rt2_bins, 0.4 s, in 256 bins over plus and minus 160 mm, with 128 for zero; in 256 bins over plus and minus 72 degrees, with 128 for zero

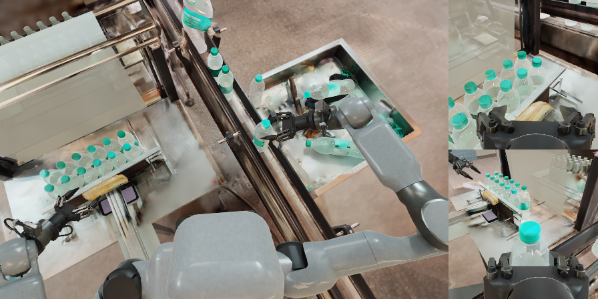R 449 -208 350, 13 81 -58, 98 -17 -2, 60. L 291 443 271, 74 -32 -59, -41 -91 -1, 89. Camera 66 -44 1214, 35 -2 -94, -8 -100 -1

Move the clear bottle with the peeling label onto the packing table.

0 122 147 187 128 128 126 113 128 128 128 128 128 128 0
